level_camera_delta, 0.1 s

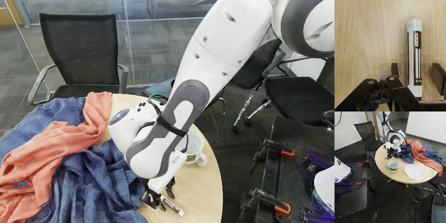R 8 709 291, 37 88 -28, -59 0 -81, 45. Camera 723, 1 71 71, 100 -1 0

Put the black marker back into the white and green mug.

R499499500500500500496
